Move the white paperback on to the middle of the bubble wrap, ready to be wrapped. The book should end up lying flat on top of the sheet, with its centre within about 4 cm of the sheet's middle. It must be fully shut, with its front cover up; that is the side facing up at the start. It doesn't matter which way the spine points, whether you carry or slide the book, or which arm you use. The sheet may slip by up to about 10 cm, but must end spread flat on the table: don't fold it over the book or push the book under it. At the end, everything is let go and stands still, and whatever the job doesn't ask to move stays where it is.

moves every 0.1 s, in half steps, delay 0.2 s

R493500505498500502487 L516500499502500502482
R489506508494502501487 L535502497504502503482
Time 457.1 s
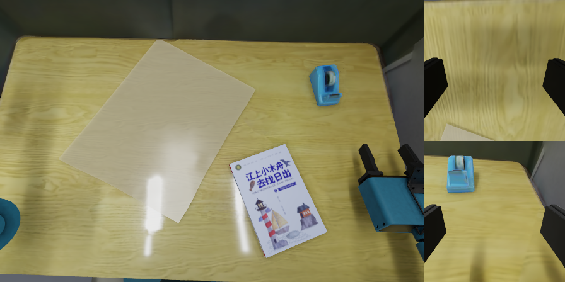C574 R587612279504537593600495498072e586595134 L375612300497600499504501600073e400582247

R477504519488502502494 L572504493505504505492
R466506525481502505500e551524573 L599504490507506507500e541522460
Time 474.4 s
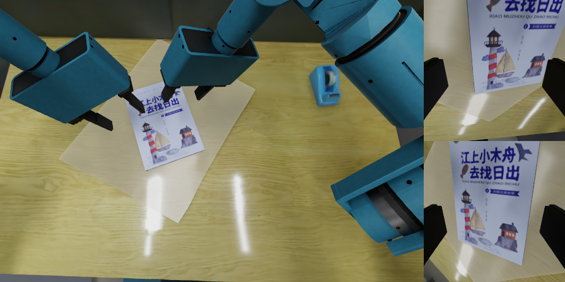C574 R482606306449586491580551532071e568563260 L454607295531595491589474538072e381573261

hold
hold
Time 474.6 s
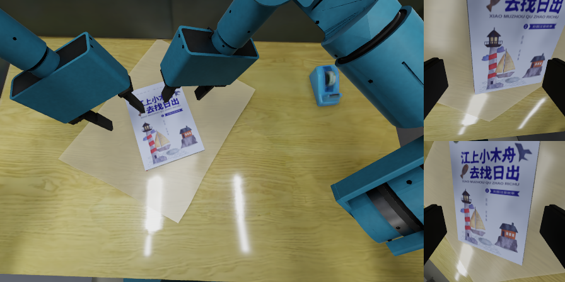C574 R482606306449586491580551532071e568563260 L454607295531595491589474538072e381573261

done
